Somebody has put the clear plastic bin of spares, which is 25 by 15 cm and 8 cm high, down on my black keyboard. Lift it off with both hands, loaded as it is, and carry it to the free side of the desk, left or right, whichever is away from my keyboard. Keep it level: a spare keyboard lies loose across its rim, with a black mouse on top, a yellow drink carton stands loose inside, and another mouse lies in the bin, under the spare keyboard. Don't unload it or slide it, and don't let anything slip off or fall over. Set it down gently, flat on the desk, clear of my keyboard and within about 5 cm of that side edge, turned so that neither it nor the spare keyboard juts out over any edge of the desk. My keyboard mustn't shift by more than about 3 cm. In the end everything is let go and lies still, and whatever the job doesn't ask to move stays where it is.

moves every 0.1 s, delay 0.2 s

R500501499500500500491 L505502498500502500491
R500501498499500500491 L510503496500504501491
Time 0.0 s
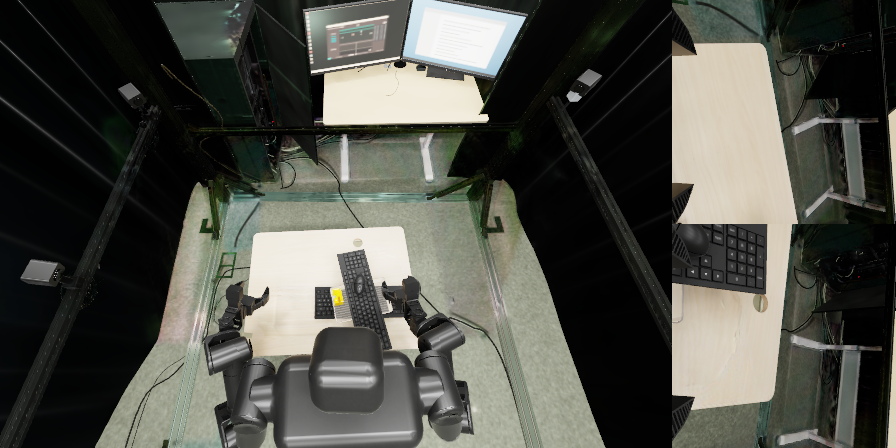C562 R553774333484559579598500519094e581763216 L415773328518557580597501477095e423763206

R500504495498500500485 L523509489499509502485
R500503494498500501488e510496498 L533512484499513503488
R500505490497500501484e513494496 L544517478499517503485
R505510489495500500489 L551520474499520504489e479472468
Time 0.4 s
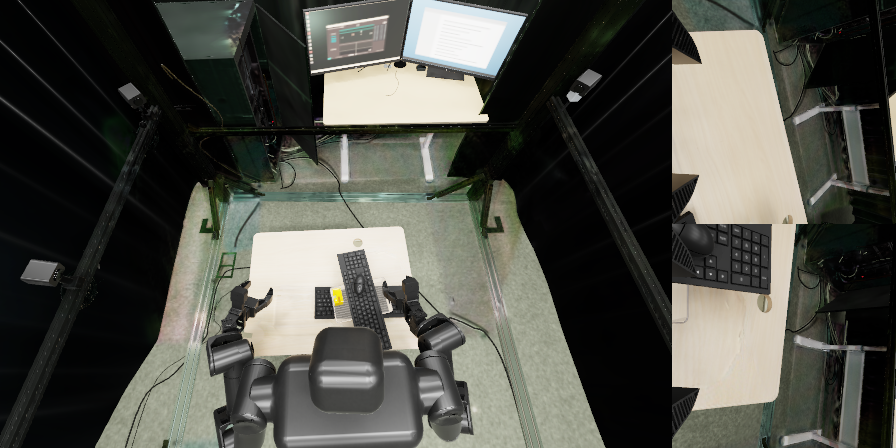C562 R553775332484560578598501520083e581763216 L421775326524557578595503469083e422760202

R503513489495500500485 L554522472498522504485e473470474
R502514489495501500489 L553523471498522504489
R501517488495500501484e515490491 L554523472498521504484
R501517488495500501489e522486490 L554523471498521504489
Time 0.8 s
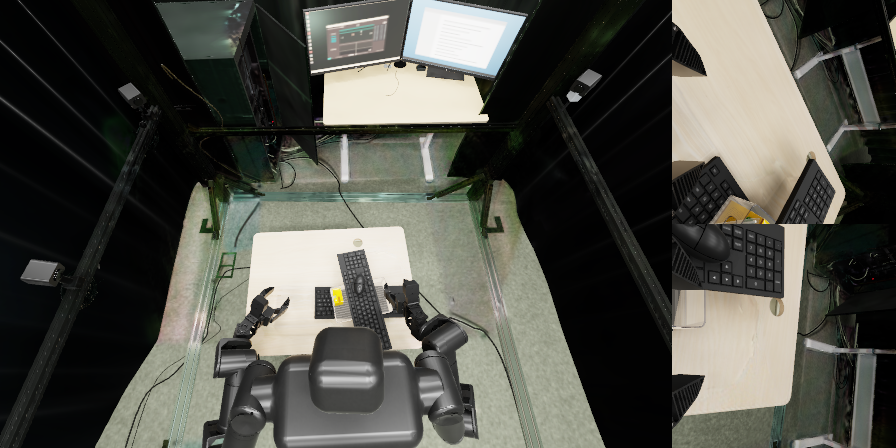C562 R553778328484564575598502520067e585761214 L441781317541559569582509443067e415751192

R505522487494500500484 L554521472499521503485
R502522487494500501489 L554521472498521503489
R501525487494500501484 L554520473498522504484
R500526487495500501489e518485489 L554518475500522504489
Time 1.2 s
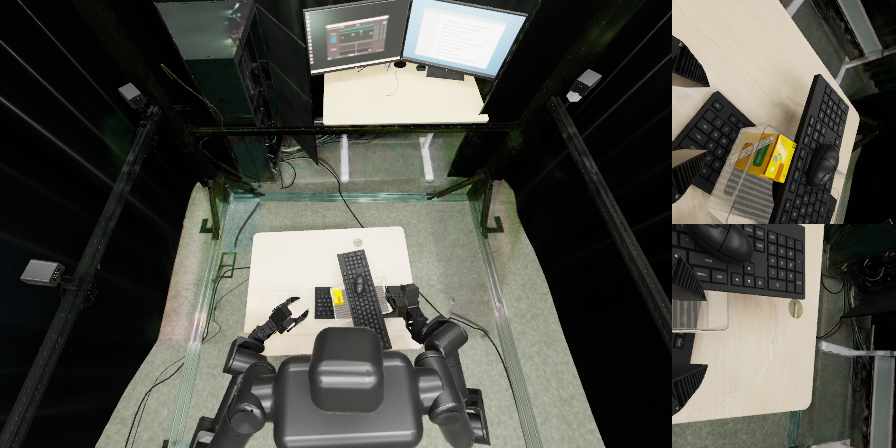C562 R554784323483568571598505520050e590757210 L463790307556563553561512422050e405746193

R500526487495500500492e519484491 L551517476500520504493
R501527486494500500500 L548516477499519503500
R501521490496500501500 L539512482499515502500
R501518492497499501500 L530510486500512502500
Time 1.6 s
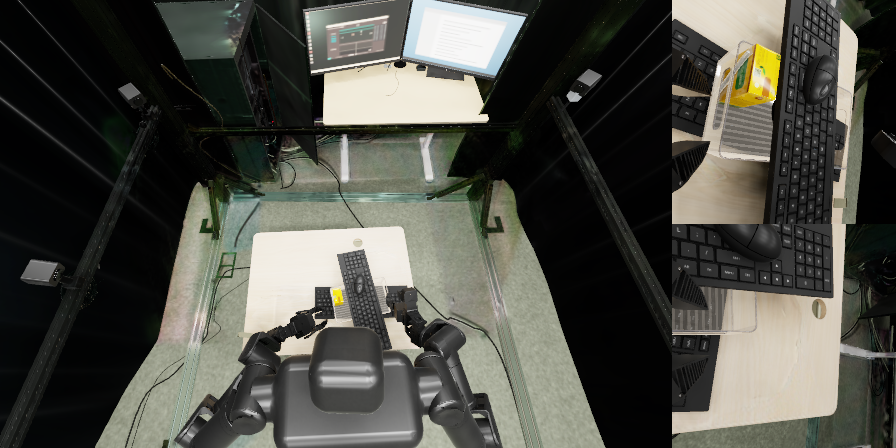C562 R554793319482572567598507519037e595752206 L484797297565568535535514407038e398747204

R500513494 L520507491500508501500
R500509495498500500500 L513505494500505501500
R500505497 L506502498
R501504498 L502500499
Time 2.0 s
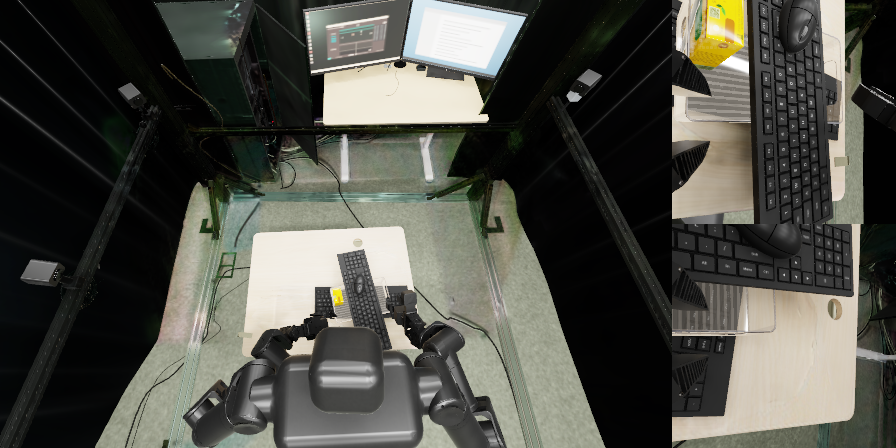C562 R554798317481574564598508520037e596750205 L494801292568569524521514403037e398752213

R501503498
R501503499
R501502499
R501502499
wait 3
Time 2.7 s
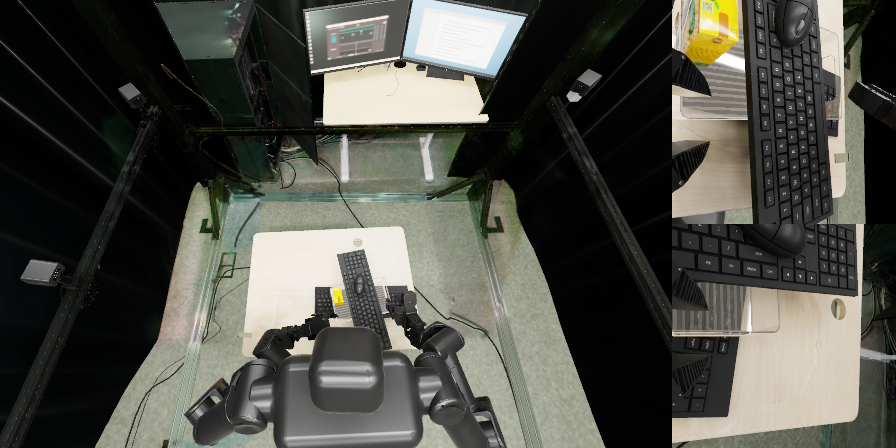C562 R554799316481575564598508520037e596750205 L495801292568570524519514403037e398753214

hold
R499506505 L506506501
R497511510 L511511503
R495519517 L520517506
R493524521 L525522508
R494521517 L522518506
R494519517 L520517507
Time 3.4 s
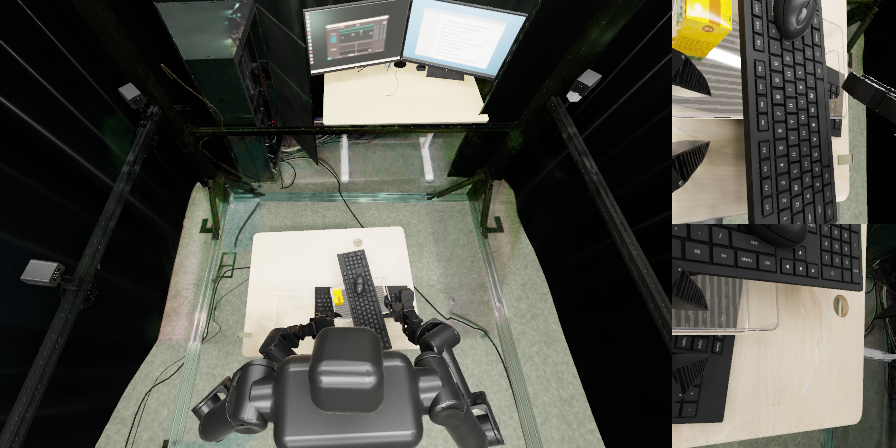C562 R553805321481575564598508519037e596753209 L500807293568570524519514403037e402756216

R495520519 L520518508
R495514514 L515513505
R496509509 L510508504
R497507508 L508506504
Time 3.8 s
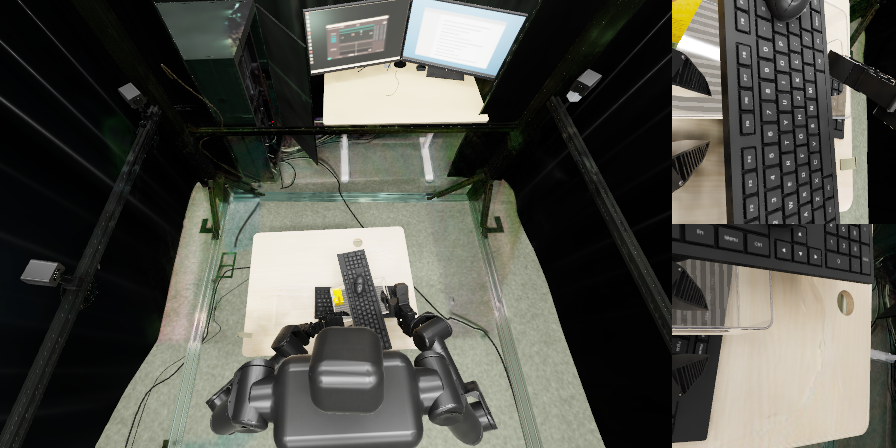C562 R551813327481575564598508519037e594756215 L508814295568570523519514403037e409761219

R498504505500500499463 L506503503500500499463
R499500502500500499463 L503500502500500499463
R499499501500500500473 L501499502501500500473
R499498501500500500492 L501499502501500500492
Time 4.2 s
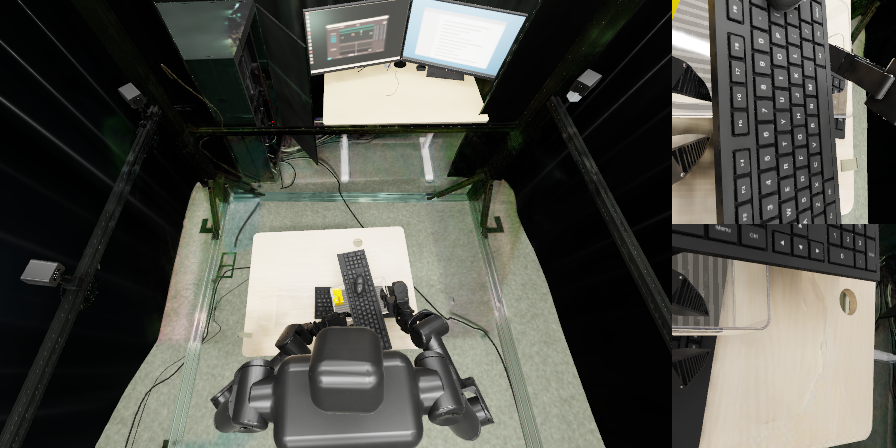C562 R550816330482575563598507519017e594758218 L510817296568570523519513403018e411763220

R499498502
R499498502
R499498501
R499496501 L501496500
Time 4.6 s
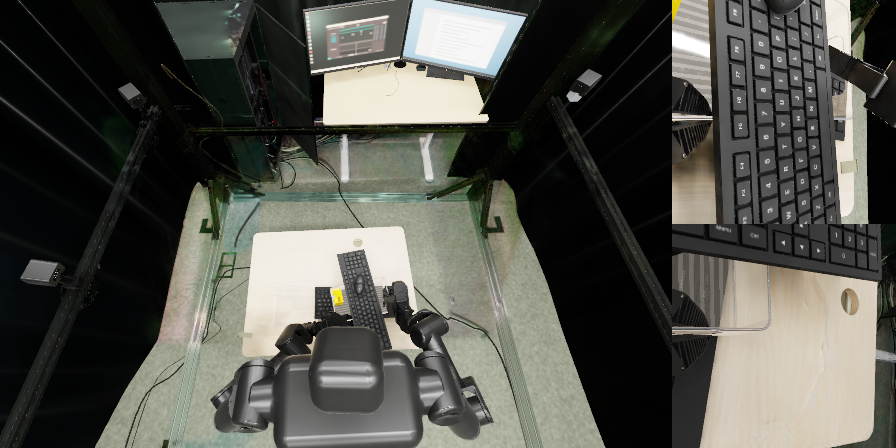C562 R550816329482576563598507519003e593758218 L510817296568569523519514403003e411763221

R499493501499500501498 L501492500499500500498
R499487501498500501498 L501484499497500500498
R500480502498500500498 L501477501497500500498
R500479505499500500498 L502478504
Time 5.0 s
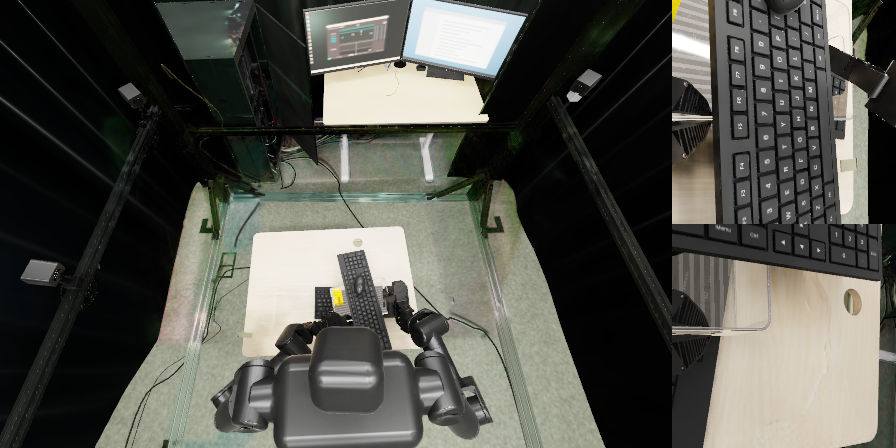C562 R550816328482577561598508519003e593759219 L510816295568571521519511403003e411763221

R500481508 L503481506501500499498
R500488506 L502488504
R500490506 L503492503
R500492506 L503494503
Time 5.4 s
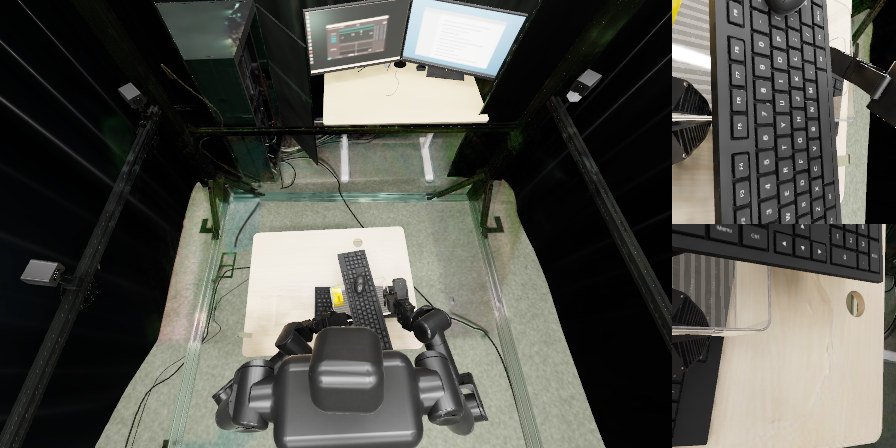C562 R550812328481580557598509519003e591760221 L510810295567572519519508402003e412763223

R500492506 L503494503
R500492506 L503494503
R500492505 L502494503
R500494504 L502495502
R499497503 L502497501
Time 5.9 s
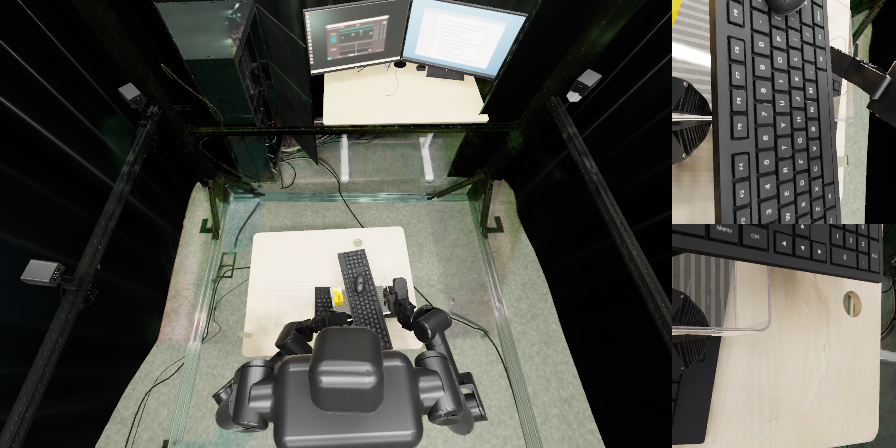C562 R550811328481579558598509519003e591760221 L510810296567572519519508402003e412763223

R499498502 L502498500
L501498499
hold
hold
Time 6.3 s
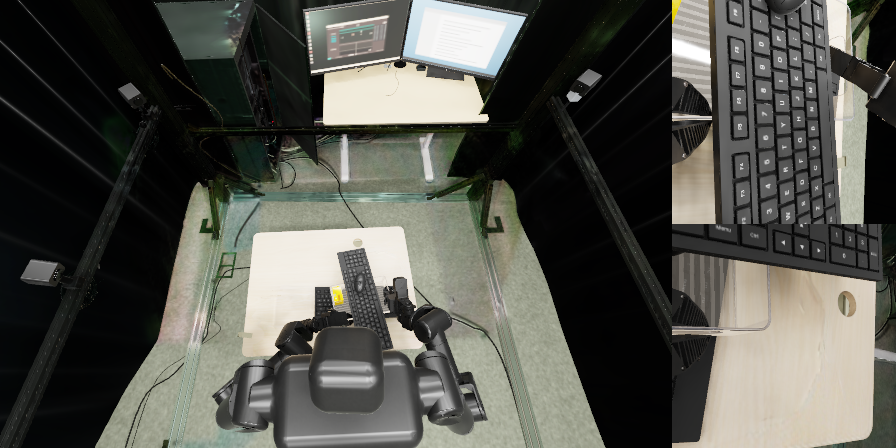C562 R550810329482579559598509519003e591760221 L510809296567571520519509402003e412763223

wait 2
R496499500 L496499500
R491498500 L492497501
R480495502 L481495502
R472494503 L472494503499500499498
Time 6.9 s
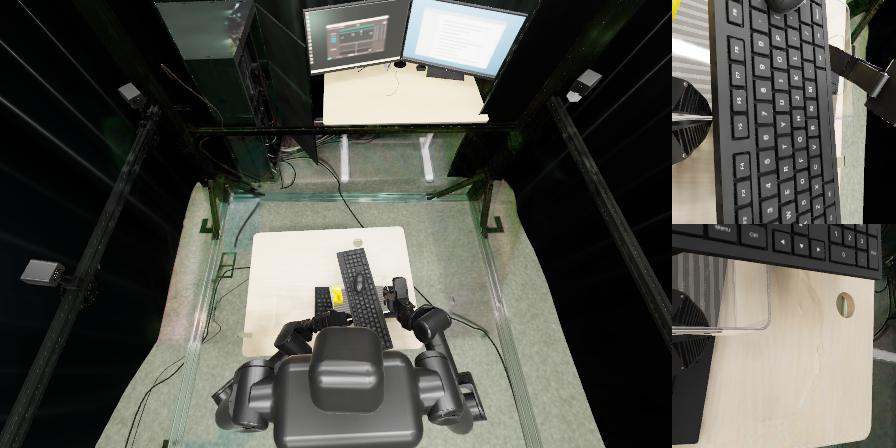C562 R549809329482578559598509519003e589761222 L509809296568571520519509402003e411763222

R459494505499500500498 L459495505
R451496505e476512522 L450496506
R443498507e478510524 L443499507
R441503505 L440502506
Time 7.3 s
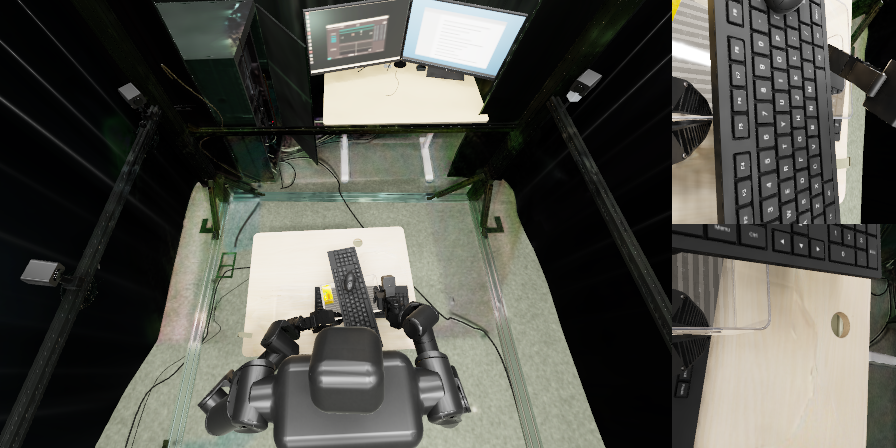C562 R537807331483579559598508518003e580766226 L497806297569570519519508402003e403757219

R439504504 L438503506
R439503504 L438503507
R439503505e472504523 L438503507
R439503505e476501526 L438503507500500501498
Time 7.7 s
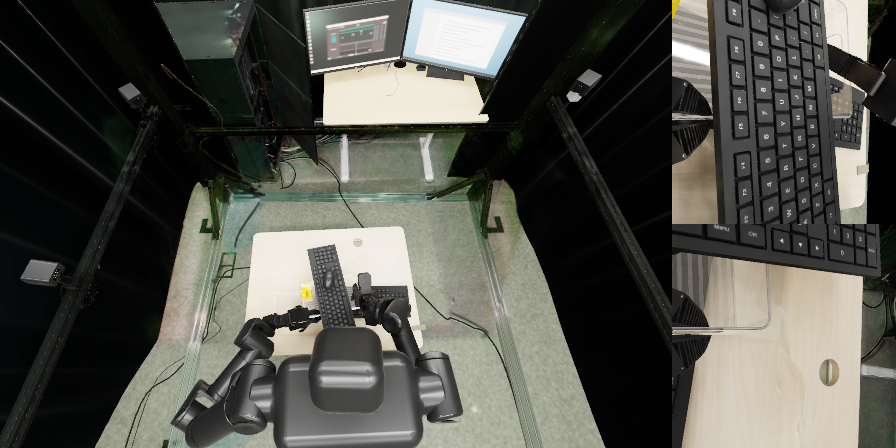C562 R513806333483579559598508518003e567769235 L474805300569570519519508402003e392746214

R439504504 L438504506
R439504503499500500498 L437503506
R440504503 L437504506
R440505504e494491552 L438505507
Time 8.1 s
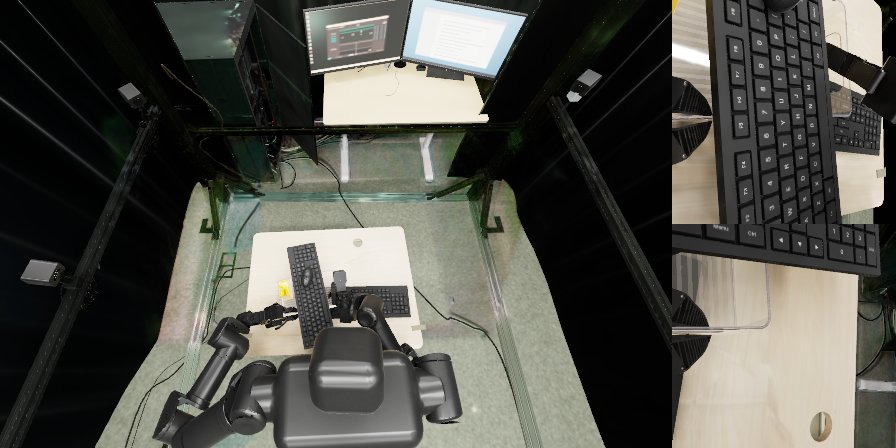C562 R490806335483579559598509517003e556770245 L450805302569570519518509402003e386738211

R445508504e494487554 L443508507
R451510504 L448510506499500501498
R461512503 L458512505
R469513503 L466513506
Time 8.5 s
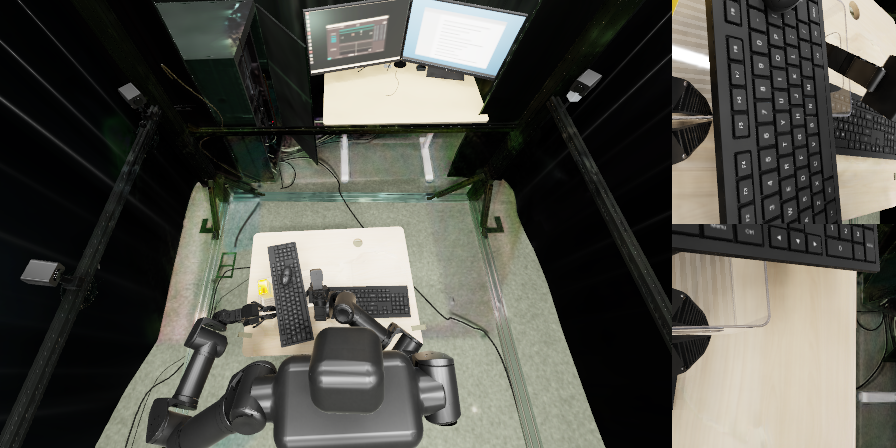C562 R468808337483579559598509516003e551766262 L428807304569570519517509402003e383735212

R480515502 L477515504
R487515501 L485515503
R493514500 L491514502
R497512500 L495513502
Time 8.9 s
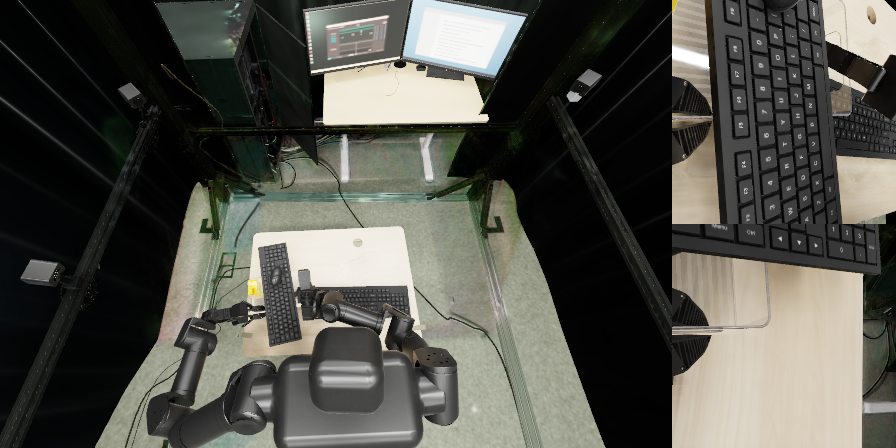C562 R457813338483579559598509516003e549759277 L417812305569570518517509402003e383736216

R499511500 L497511502
R499510500 L497509502
R498507500 L497507502
R498506500 L497506502
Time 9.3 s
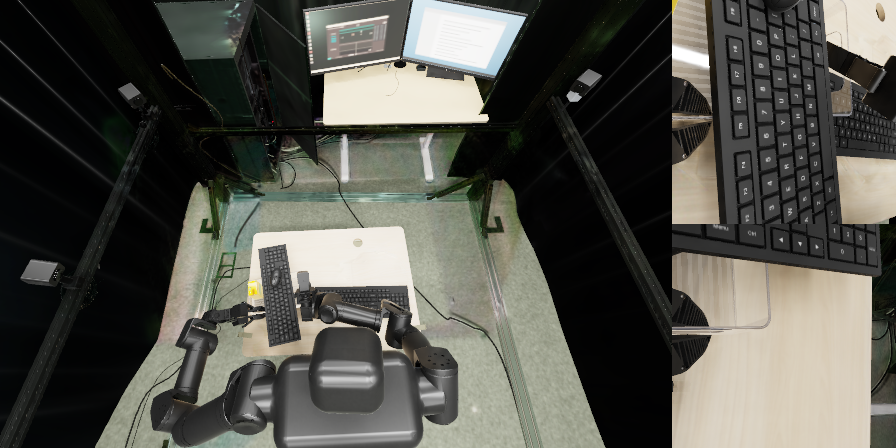C562 R456818338483579559598509517003e548757280 L416817305569570518517508402003e384738218

R499504500 L497504502
R499503500 L497503501
R499502500 L497502502
R499502500 L497501502
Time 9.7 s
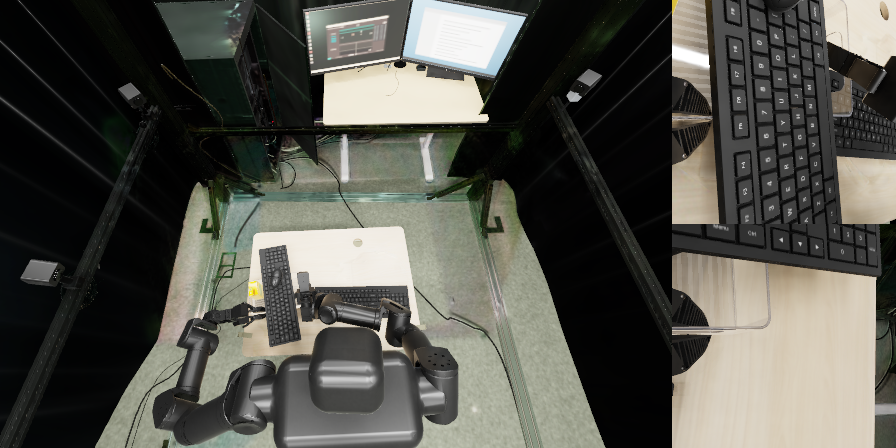C562 R456819338483579559598508517003e548757281 L416818305569570518517508402003e384740219

R499502500 L497501501
R498502500 L497501501
L497501501
L498501501
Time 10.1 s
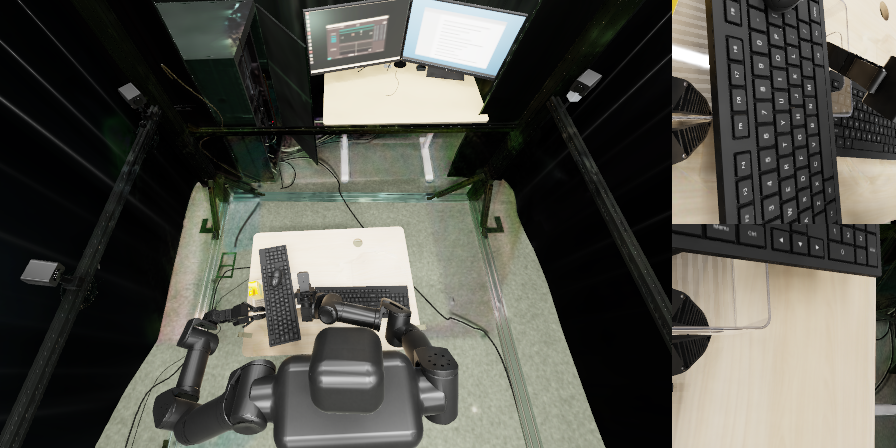C562 R456820338483579559598509517003e548757281 L416819305569570518517508402003e384740219

hold
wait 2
R500500499500500500529 L499501500500500500529
R500500499500500500529 L499501500500500500529
R501501499500500499524 L499501499499500500524
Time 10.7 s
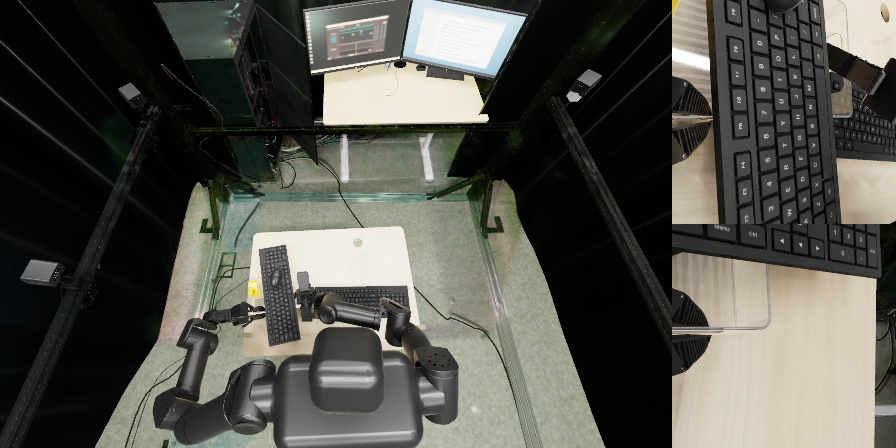C562 R455820338483579559598509517005e548756282 L416818305569570518517508402005e384740219

R503501500500500499509 L500501498499500500509
R504501501
R504502501
hold
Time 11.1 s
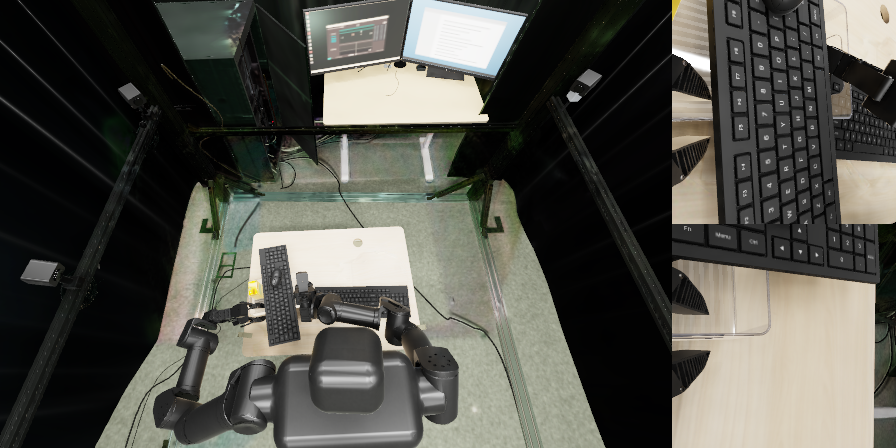C562 R455819338482579559598509518030e547756282 L416819306569570518518508402030e384740219

hold
R502495495 L495495498
R503489491 L490490497
R503476481 L478479496
R505467474 L471471493
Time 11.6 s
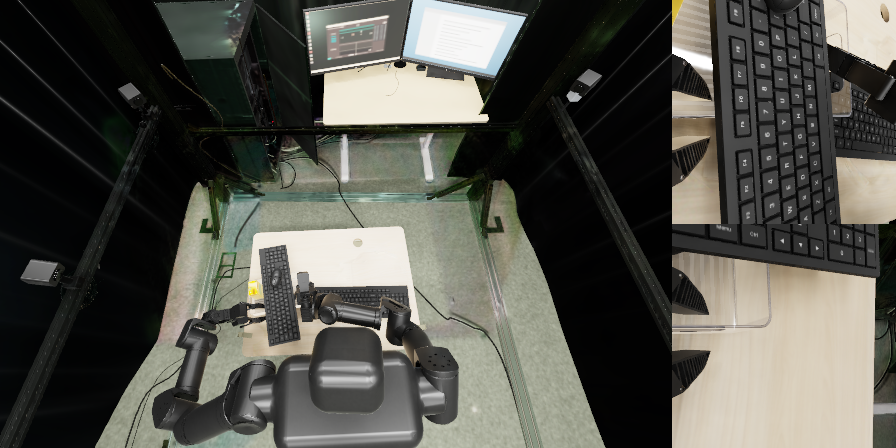C562 R456818337483579559598508517030e549756282 L414817305569570518517508402030e384739219

R503462471 L466467493
R504463471 L467468492
R503472478 L475476494
R501481485 L482485496
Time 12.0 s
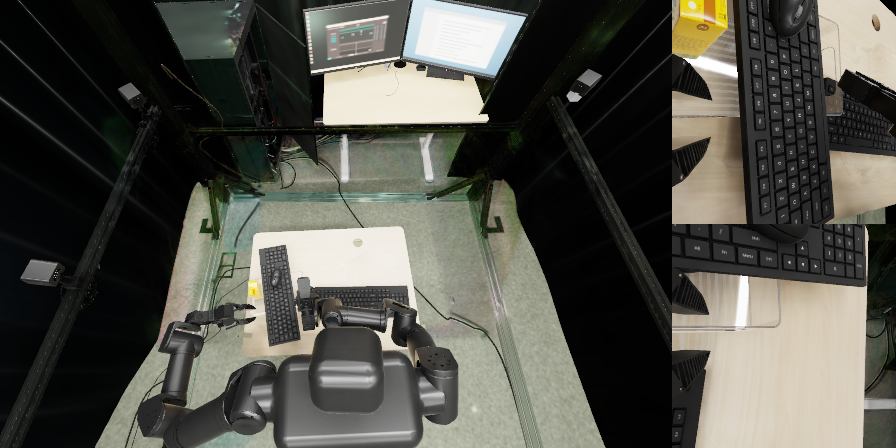C562 R459806328484579559598507517030e553757281 L404806302570570517517508402030e380732216

R500491493 L491494498
R499497497 L496498500
hold
hold
